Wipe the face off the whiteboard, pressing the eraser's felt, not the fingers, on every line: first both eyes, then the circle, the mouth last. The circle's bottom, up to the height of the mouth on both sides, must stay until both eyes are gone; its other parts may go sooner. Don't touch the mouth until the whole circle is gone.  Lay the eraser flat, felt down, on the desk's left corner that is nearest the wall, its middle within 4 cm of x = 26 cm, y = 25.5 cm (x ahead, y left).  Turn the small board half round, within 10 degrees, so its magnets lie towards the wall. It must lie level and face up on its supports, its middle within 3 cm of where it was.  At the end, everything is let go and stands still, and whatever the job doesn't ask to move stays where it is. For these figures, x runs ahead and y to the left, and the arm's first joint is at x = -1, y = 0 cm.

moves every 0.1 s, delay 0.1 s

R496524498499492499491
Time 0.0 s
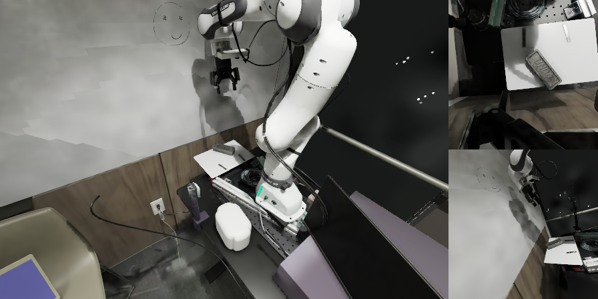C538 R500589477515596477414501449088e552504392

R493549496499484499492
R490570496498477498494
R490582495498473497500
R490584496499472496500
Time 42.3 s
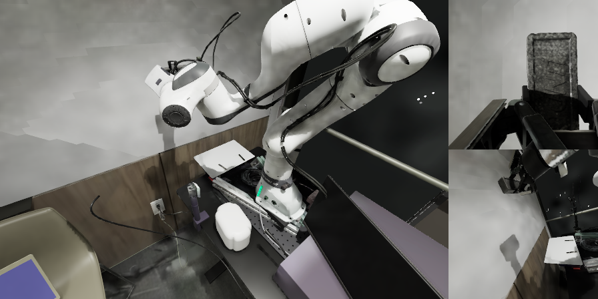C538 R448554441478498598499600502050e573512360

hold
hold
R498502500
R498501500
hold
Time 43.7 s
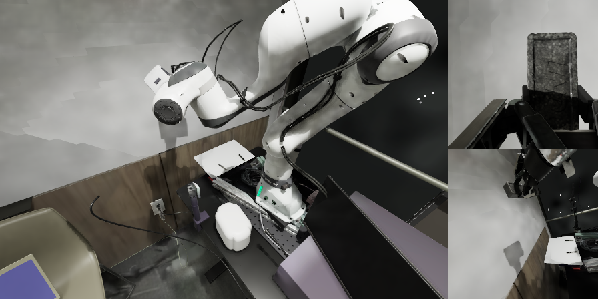C538 R451562439489513599493599486050e570511361

R498556482473523507490
R498556482473524507490
R499556482473525507490
R500556480474525507490
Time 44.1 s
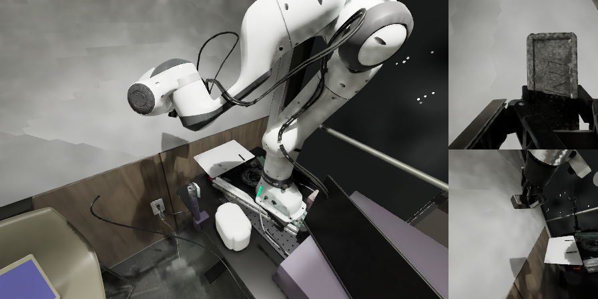C538 R453578434506540592481590462050e561508367

R501556479474525506490
R503556479474525506490
R504555479473525505490
R504555479473524505490
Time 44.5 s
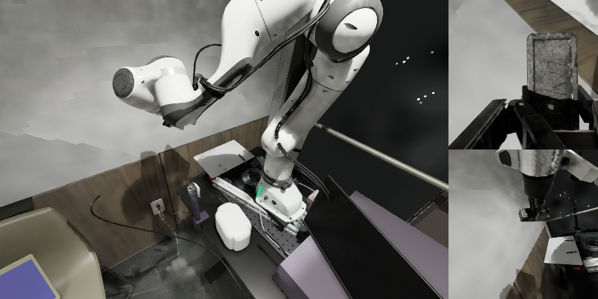C538 R454594429520564574463575445050e551506374

R503555478473524506490
R503556478473524506490
R504556477473524506490
R505556477473523505490
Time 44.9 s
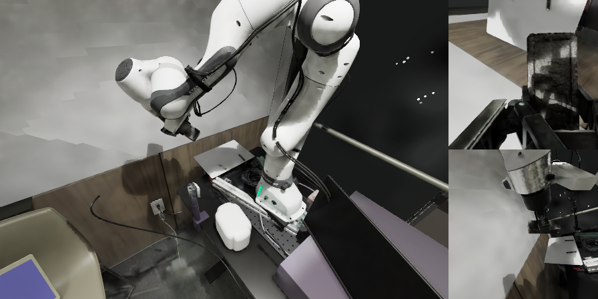C538 R455609424528584547444554437050e546505379

R507557477474523505490
R509558476474522504490
R510559475473522504490
R511560475473521504490
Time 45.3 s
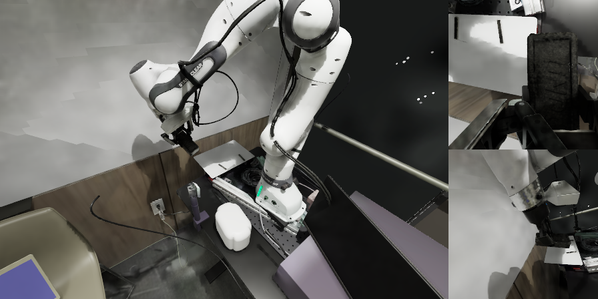C538 R455624418527595515426531441050e541505385

R512561474472520504490
R514567473474518503490
R515572471475516503490
R517576471479513501490
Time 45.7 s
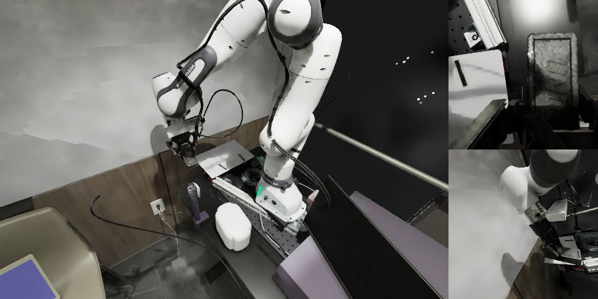C538 R456640413518597485412509453050e536506392

R518578470483509500490
R518578471488505498490
R518576470491502497490
R514567474493500496490
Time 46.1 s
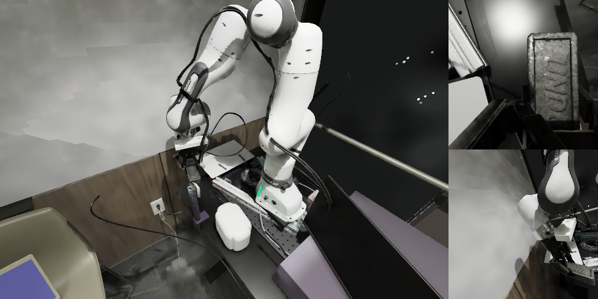C538 R460661409511595471407499463050e526509403

R511558478494499496490
R508547482495499496490
R506538485496498496490
R505529487497497496490
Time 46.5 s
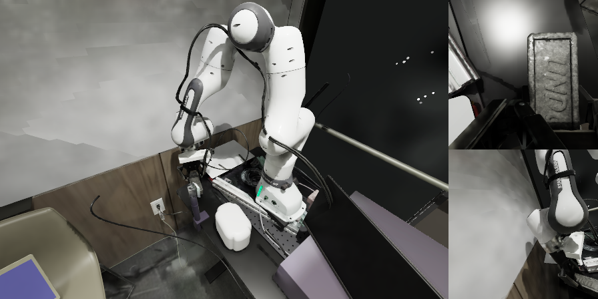C538 R462676406510594467406498465050e516516412

R505523487497496496490
R505516488497496496490
R506512488497496496490
R507510488498496496490
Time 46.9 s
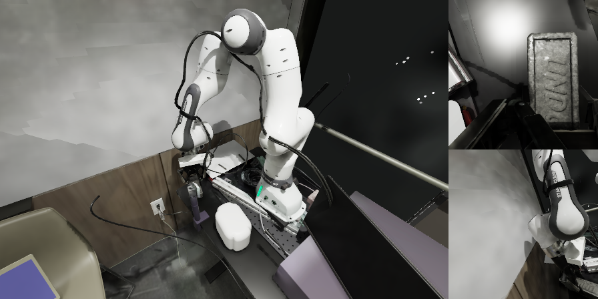C538 R461680406510594467406498466050e513519416

R508509488498496496490
R508509488498496496490
R508509488498496496490
R508508489498497496490
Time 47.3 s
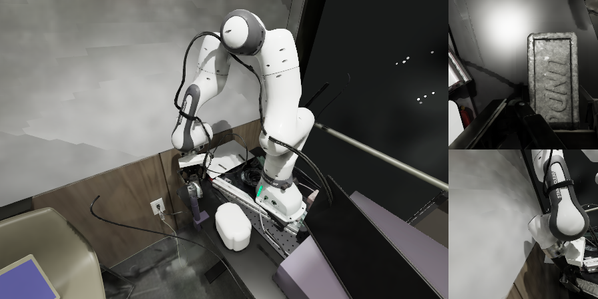C538 R461681405511594467406498465050e512519416

R505505492498498497490
R503502496
hold
hold
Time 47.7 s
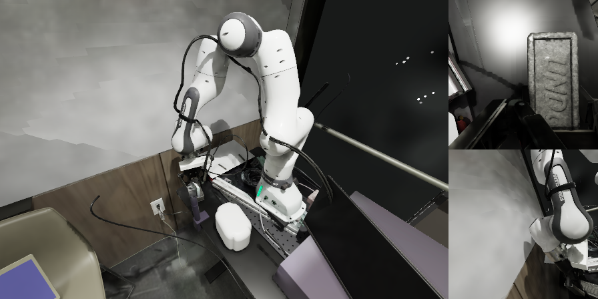C538 R462683403514593465407500462050e510521416

hold
hold
hold
R500499500500501500523
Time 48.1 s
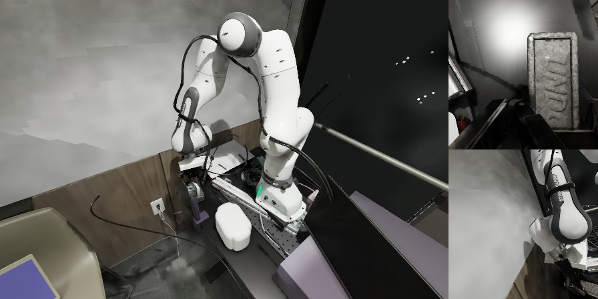C538 R463683403514593465407500462050e510521417

R500499500500501500523
R500499500500501500523
R500499500500500500516
R500499500500500500506
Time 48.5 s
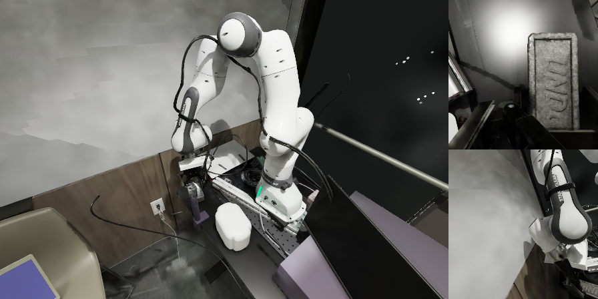C538 R463683403514593465407500463070e510521417

hold
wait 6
R498488504
R497477508
R494459516
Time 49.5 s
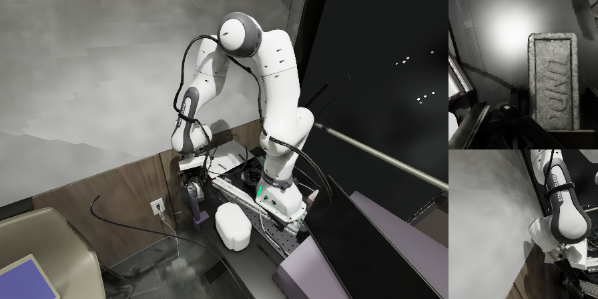C538 R463682403515592465407501463072e511520416

R491444522502499500500
R489446529508496494462
R487453534515492487462
R486468535520490481466
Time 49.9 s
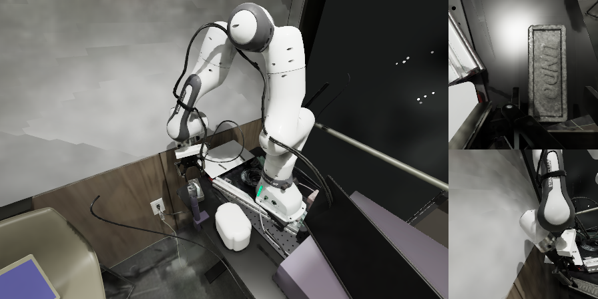C538 R460669410519593468408505461064e517515412

R483482533522489478476
R480491531522489477486
R477498531521489476500
R475503531521489476500
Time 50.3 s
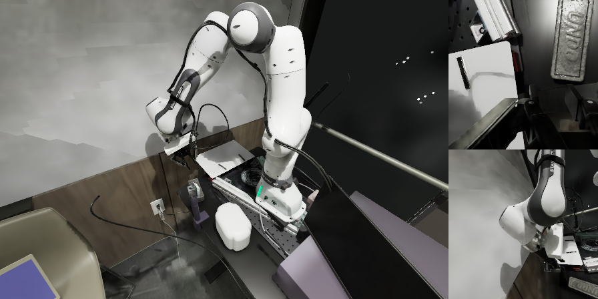C538 R458659422542591494418535455035e514516408

R474505532520489476500
R474506531520489475500
R473506531520488475500
R476511526520488475500
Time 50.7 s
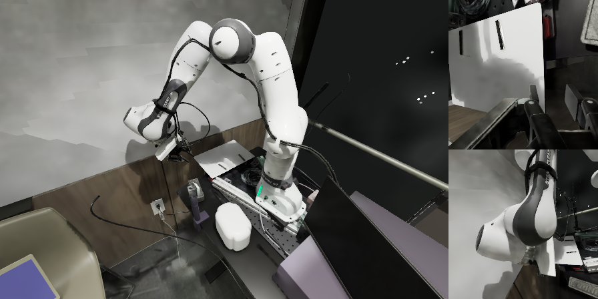C538 R454655433562576520435564458035e501525408

R480516521520489476500
R488526513520490478500
R495534507519490479500
R501539502519490480500
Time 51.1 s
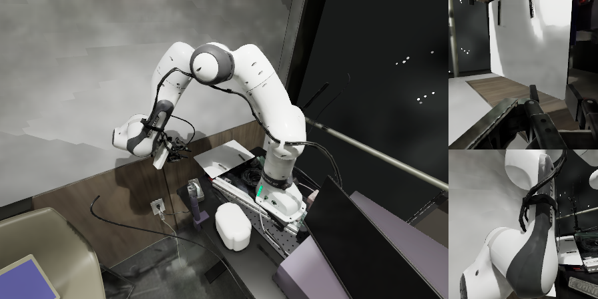C538 R451655441573556539454583468035e489537406

R504541500518490481500
R505541499518490481500
R506541499518490481500
R502532498512493486500
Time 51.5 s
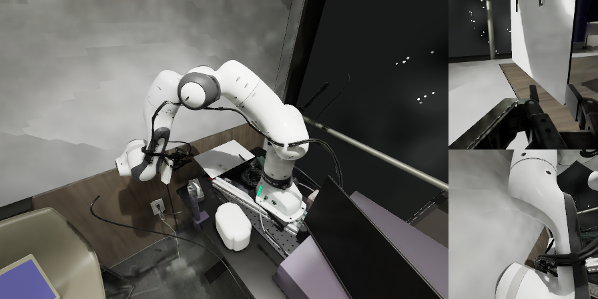C538 R454664443577528558476596486035e477554399

R499524497506496492500
R496515496501499496500
R495508496
R495506496
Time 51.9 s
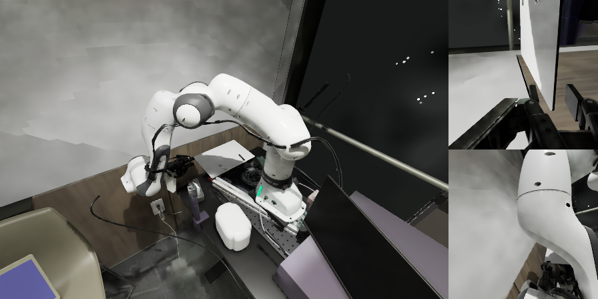C538 R455670444576515563485599495035e473565395

R497508495
R500509494497500498500
R501509494497500498500
R502507495
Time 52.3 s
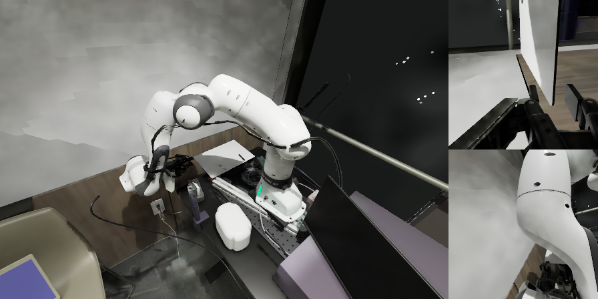C538 R454670444576515563485599494035e473566395

R501504496
R500502498
R500500500
hold
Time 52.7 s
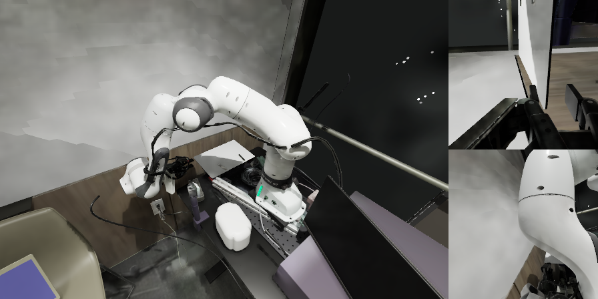C538 R454671442576515563487599493035e473567394

hold
hold
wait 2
R509501506
R518502512
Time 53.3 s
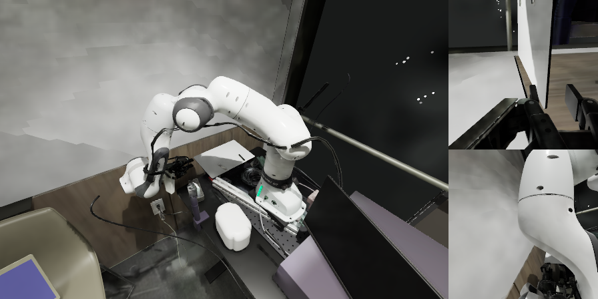C538 R454672443576515563487599493035e473567395

R526502518
R530501520
R527499518
R521496514
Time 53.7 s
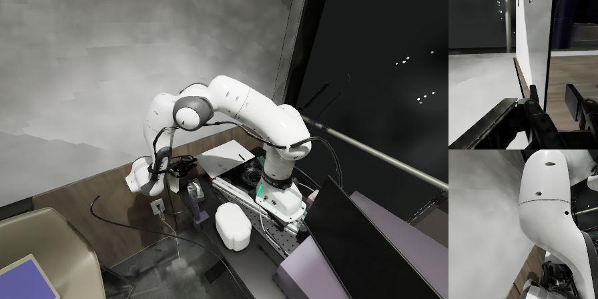C538 R459674447577515562488599492035e473566396

R513494509
R507493505502498502500
R504493503502498502500
R503494503502498502500
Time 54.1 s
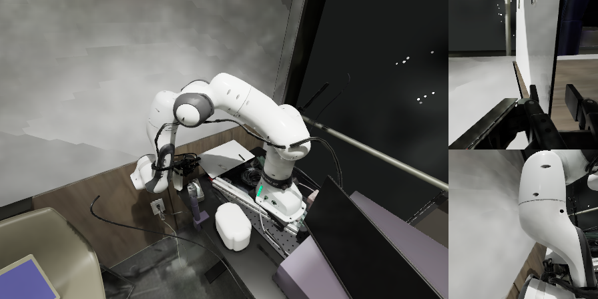C538 R463674449578515561488599491035e473564398

R503495503502498502500
R503495503502498502500
R502496503502498502500
R502497502
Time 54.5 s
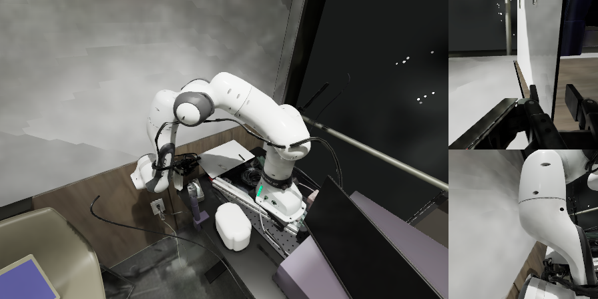C538 R463673449577515561487599492035e474563398

hold
hold
hold
hold
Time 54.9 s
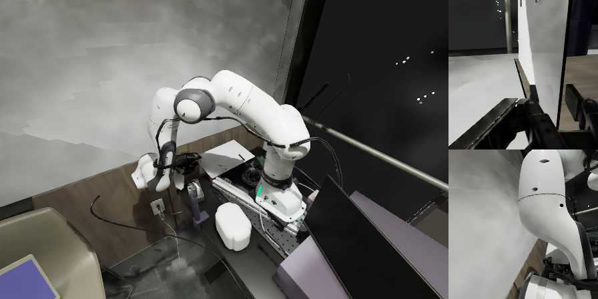C538 R464672450577515562486599493035e474562398

hold
hold
hold
R499501500500500500465
R499501500500500500465
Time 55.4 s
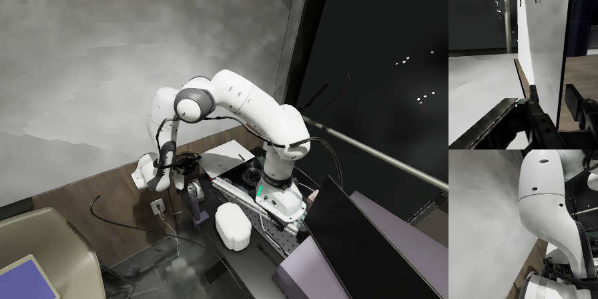C538 R464672450577516562486599493033e474561399

R499501500500500500469
R499501500500500500479
R499501500500500500489
R499501500500500500493
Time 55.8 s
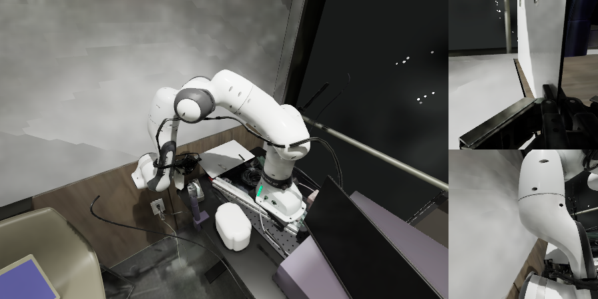C538 R464672450577516562486599493007e474561398

R499501500500500500493
R499501500500500500493
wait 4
R499492500502500498493
R499483500503500496493
R499466500505500493493
R499453499507500491494
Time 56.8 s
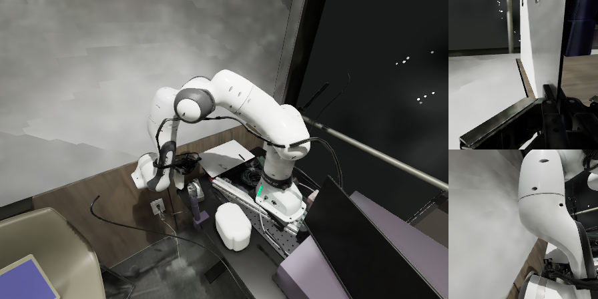C538 R464671450577513563487599494006e475561398

R499439503505504496495
R499429508503507501500
R503418515500513510500
R509411518497518517500
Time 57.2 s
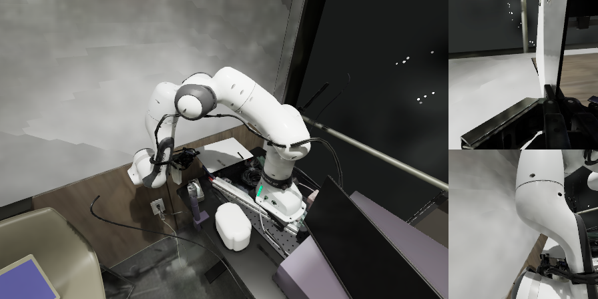C538 R462661451578509562489599500004e475558398

R519409517495521522496
R525410516494522525496
R531418513495522526496
R534426510496521527496
